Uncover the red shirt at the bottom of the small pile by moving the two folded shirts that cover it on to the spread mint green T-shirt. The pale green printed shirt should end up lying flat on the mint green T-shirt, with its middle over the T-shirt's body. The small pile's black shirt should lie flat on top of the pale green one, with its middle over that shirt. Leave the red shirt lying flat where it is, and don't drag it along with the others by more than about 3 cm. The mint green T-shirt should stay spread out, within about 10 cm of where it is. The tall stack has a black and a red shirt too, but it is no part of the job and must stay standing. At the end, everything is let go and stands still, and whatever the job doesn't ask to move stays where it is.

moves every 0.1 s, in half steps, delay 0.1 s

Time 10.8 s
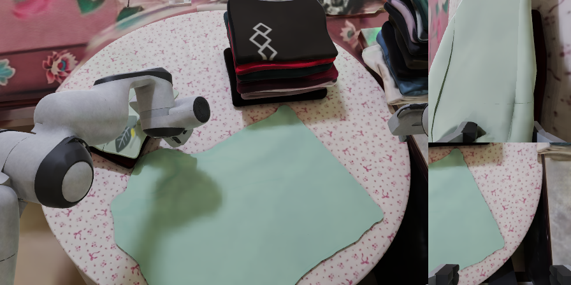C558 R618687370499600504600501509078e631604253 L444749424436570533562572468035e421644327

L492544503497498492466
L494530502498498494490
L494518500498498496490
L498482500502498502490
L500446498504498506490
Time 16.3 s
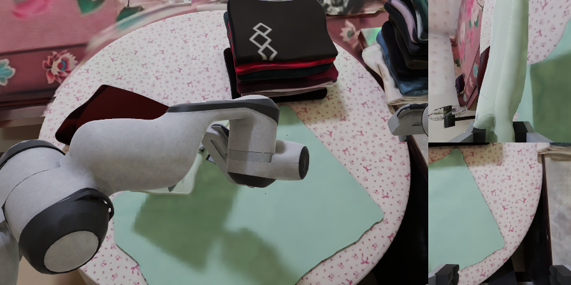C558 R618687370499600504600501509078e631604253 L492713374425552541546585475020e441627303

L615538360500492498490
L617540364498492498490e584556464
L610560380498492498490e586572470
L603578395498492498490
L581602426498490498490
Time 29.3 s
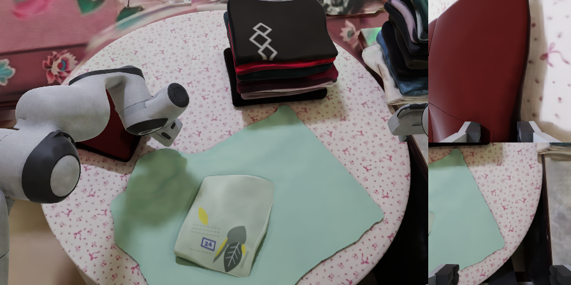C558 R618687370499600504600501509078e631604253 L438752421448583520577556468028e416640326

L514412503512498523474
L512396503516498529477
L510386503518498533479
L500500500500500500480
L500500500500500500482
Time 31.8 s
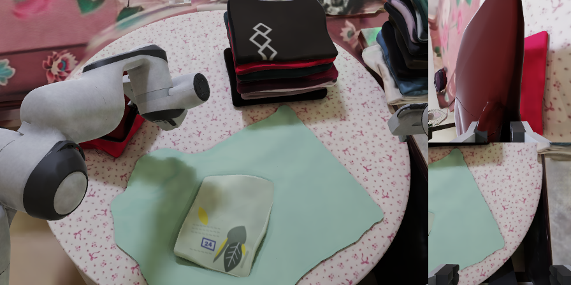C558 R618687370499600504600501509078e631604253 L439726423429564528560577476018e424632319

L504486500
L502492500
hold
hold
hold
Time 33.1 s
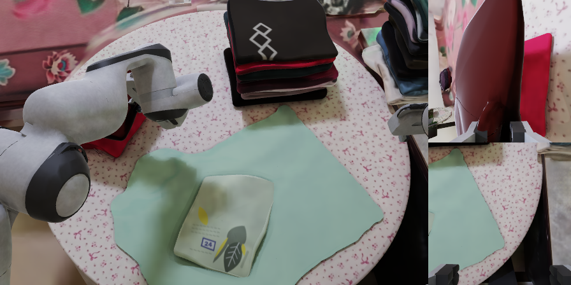C558 R618687370499600504600501509078e631604253 L441724422427562529558578478018e425632318

L598504405500502504490
L616502382500504504490
L626500369500502506490
L627498363500502504490
L625498363500502504490
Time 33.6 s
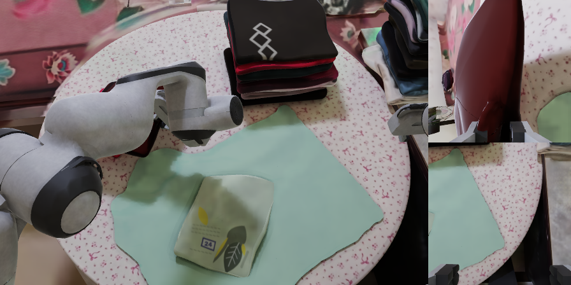C558 R618687370499600504600501509078e631604253 L461725407426559532555581477018e432630313

L621500366500502504490
L618500370
L618502372500500504490
L618504374500500504490
L622508376500500504490
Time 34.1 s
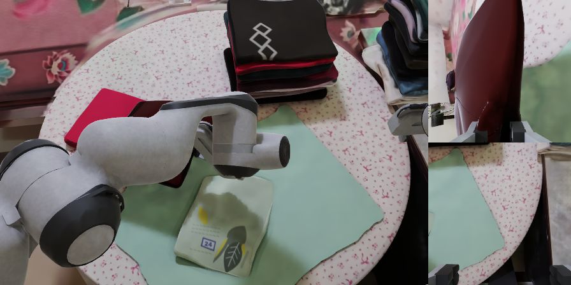C558 R618687370499600504600501509078e631604253 L486724382425556536551583477018e443630305

L628512379498498504490
L632516383498498504490
L637520387498496504490
L639522386496496504490
L635530391496496504490
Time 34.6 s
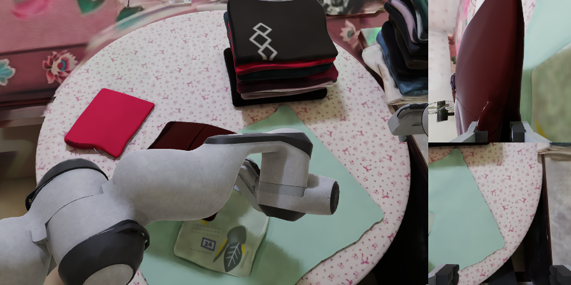C558 R618687370499600504600501509078e631604253 L509722359425553541548585478018e454635297

L631538395496496504490
L612564412494494502490
L595586429494492500490
L569604455492490497490
L546614475492490497490
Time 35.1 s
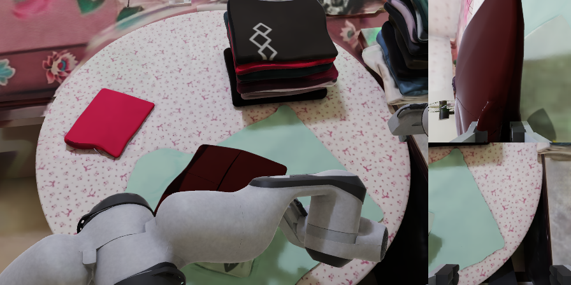C558 R618687370499600504600501509078e631604253 L530728340426551544546586477018e467649290

L529610490490490495490
L522602497492490495490
L520582497492492495490
L520566497493494492490
L518546495494494494490
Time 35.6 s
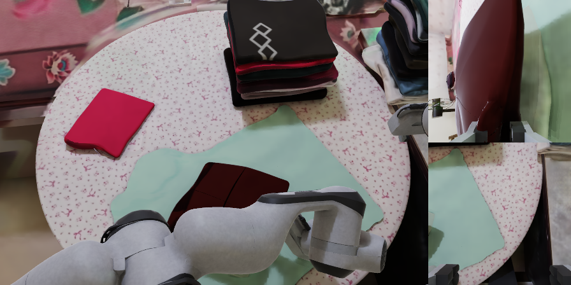C558 R618687370499600504600501509078e631604253 L534744338425552541547585477018e472663289

L516530495494496494490
L514522495494496494540e507522489
L512518495494496494540
L510518495496498496540
L510518495494498496535
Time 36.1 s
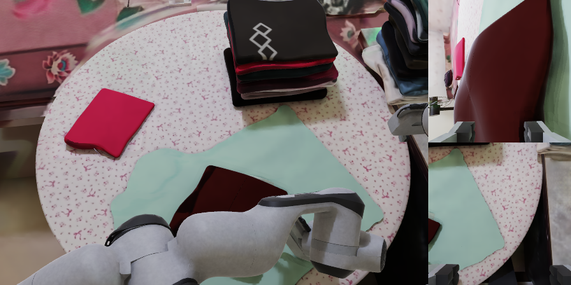C558 R618687370499600504600501509078e631604253 L535747338425553540548585477052e473666288

L508518497494500496517
L504518500494500498509
L502514502
L500508502
hold
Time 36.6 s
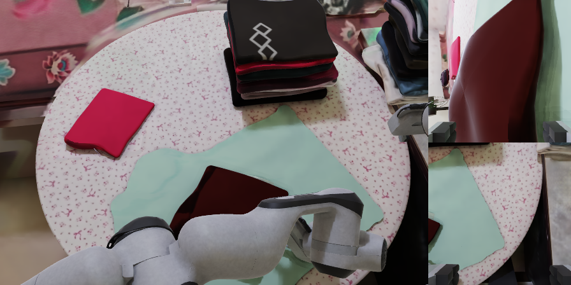C558 R618687370499600504600501509078e631604253 L536749337426555538549583476076e474667288

hold
L500496498
L500496498
hold
hold
L498496500
L498496500
L498496500
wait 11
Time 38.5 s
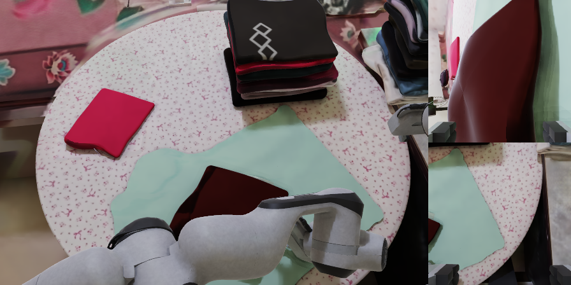C558 R618687370499600504600501509078e631604253 L536749337426555538550583475076e474668288

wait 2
L498504500498500496500
L498508498495500492500
L498516498491500483500
L500522500488500473500
L498526500484500467500
L496524496483498463500
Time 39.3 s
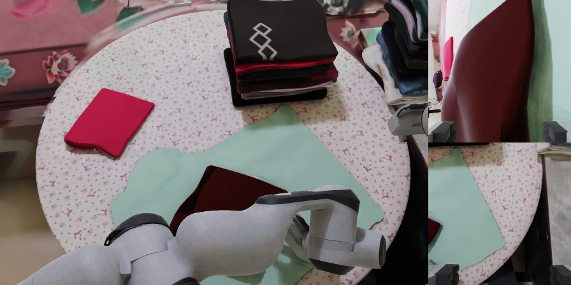C558 R618687370499600504600501509078e631604253 L537751338430561536554579472076e473665289

L493520492486498467500
L493516488488498471500
L509506477491498479500
L526498468495498482500
L536476466497498488500
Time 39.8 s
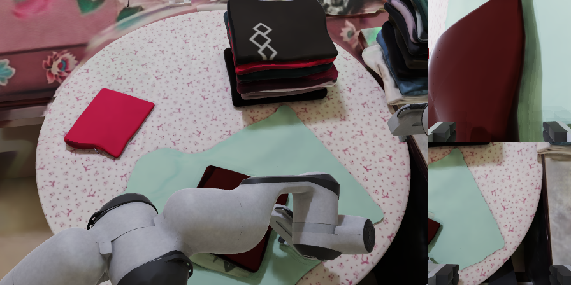C558 R618687370499600504600501509078e631604253 L537753339440574530566567465076e468657295

L542458465499498492500
L531420478
L517388489504496498500
L498358506
L481340519
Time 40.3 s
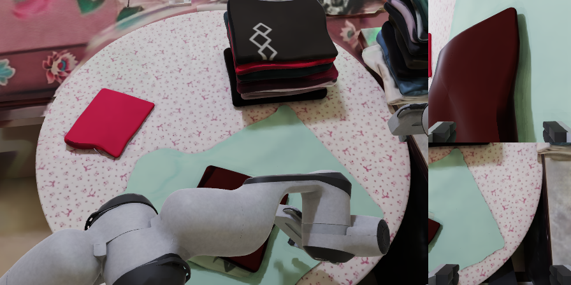C558 R618687370499600504600501509078e631604253 L542742335442576530568565466076e467652293

L458340537496500494500
L437350550493500490500
L422374559491500489500
L414396562491500489500
L423424551491502489500
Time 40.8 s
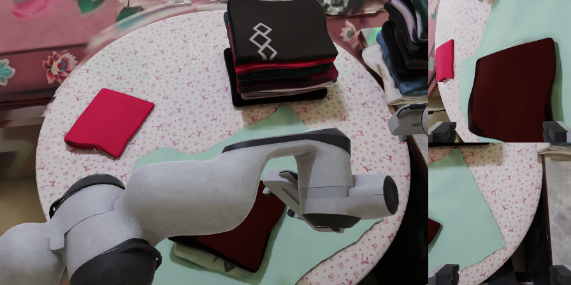C558 R618687370499600504600501509078e631604253 L535713344444578528570563466076e458636293

L436444538493504488500e431426495
L455464521495504490500e449444491
L471478510497506492500
L484490501500506494500
L494500496500504494500
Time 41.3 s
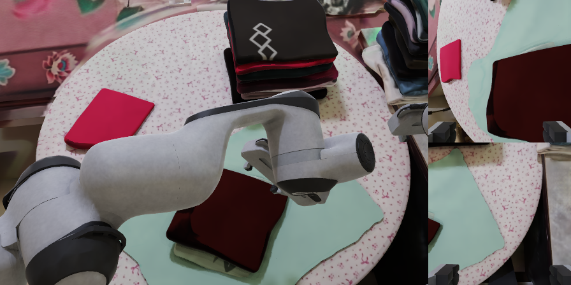C558 R618687370499600504600501509078e631604253 L525702352447581525573558464076e448625294

L498506496500504494500
L500508498
L500508500
L500506502
hold
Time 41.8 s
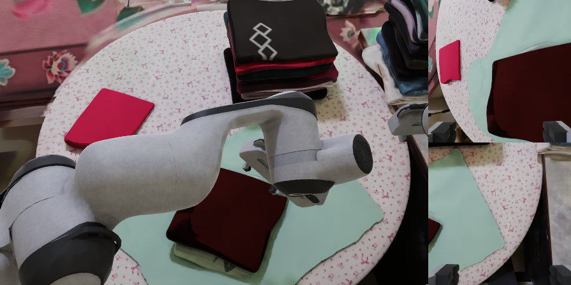C558 R618687370499600504600501509078e631604253 L525702351448582525573557463076e447624294

hold
hold
hold
hold
hold
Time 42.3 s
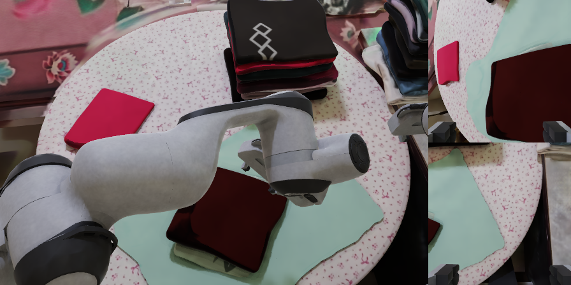C558 R618687370499600504600501509078e631604253 L524702352450583526574556463076e446623293

hold
hold
hold
hold
hold
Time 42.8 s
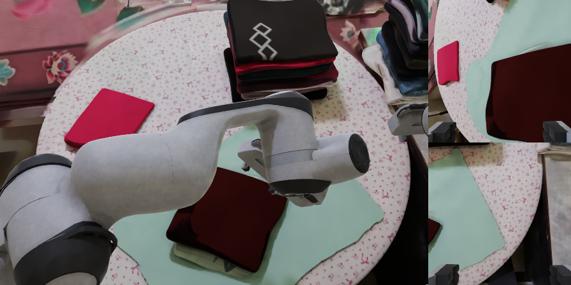C558 R618687370499600504600501509078e631604253 L524702352450583526574556463076e446623293

hold
hold
hold
hold
hold
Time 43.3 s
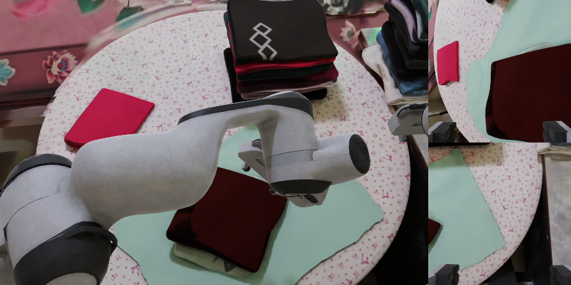C558 R618687370499600504600501509078e631604253 L524702351450583526574556463076e446623293

hold
hold
hold
hold
hold
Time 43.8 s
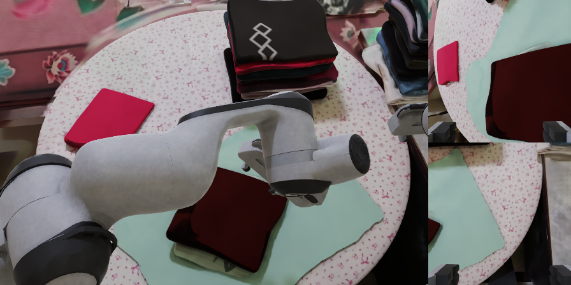C558 R618687370499600504600501509078e631604253 L524702351450583526574556463076e446623293

done
